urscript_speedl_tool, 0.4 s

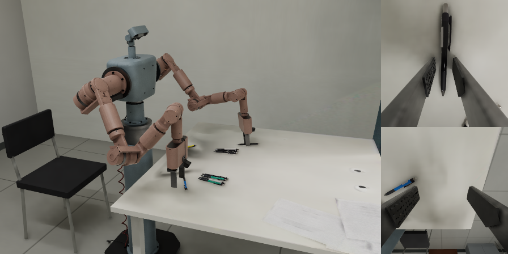R -55 745 1363, 1 100 0, -34 0 -94, 82. L 350 838 2005, 14 99 0, 14 -2 -99, 27. Camera 852, 0 34 94, 100 0 0

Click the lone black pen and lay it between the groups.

speedl(in_tool([0.000, 0.000, 0.000, 0.00, 0.00, 0.00]), a=5) # right
rq_move(1) # right
speedl(in_tool([0.001, -0.001, 0.000, 0.00, 0.00, 0.00]), a=5) # left
rq_move(192) # left
